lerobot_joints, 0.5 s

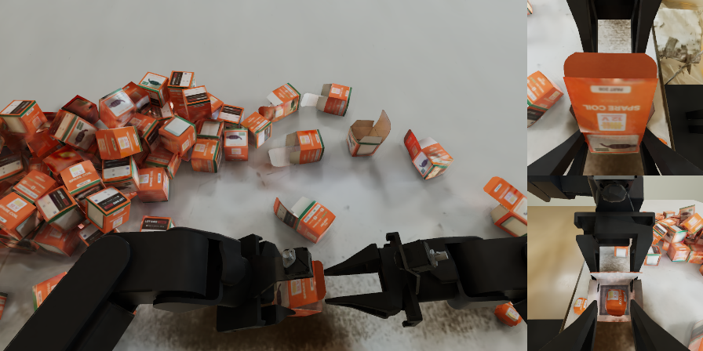R joints -40 20 37 -62 -29 71 8, 460 -20 155, -1 96 -27, 100 1 1, 31. L joints 44 -23 -46 68 46 -62 -48, 461 38 126, 0 -70 -71, -100 0 0, 47. Camera 361 88 579, 53 -5 -84, -4 -100 4
{"right_j1.pos": -39.5, "right_j2.pos": 20.4, "right_j3.pos": 36.9, "right_j4.pos": -61.6, "right_j5.pos": -29.5, "right_j6.pos": 71.2, "right_j7.pos": 7.9, "right_grip.pos": 31, "left_j1.pos": 44.3, "left_j2.pos": -22.6, "left_j3.pos": -46.2, "left_j4.pos": 68.3, "left_j5.pos": 45.8, "left_j6.pos": -61.9, "left_j7.pos": -47.7, "left_grip.pos": 47}

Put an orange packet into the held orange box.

{"right_j1.pos": -39.4, "right_j2.pos": 20.8, "right_j3.pos": 36.5, "right_j4.pos": -62.3, "right_j5.pos": -29.6, "right_j6.pos": 71.2, "right_j7.pos": 7.7, "right_grip.pos": 31, "left_j1.pos": 44.3, "left_j2.pos": -22.6, "left_j3.pos": -46.2, "left_j4.pos": 68.3, "left_j5.pos": 45.8, "left_j6.pos": -61.9, "left_j7.pos": -47.7, "left_grip.pos": 41}
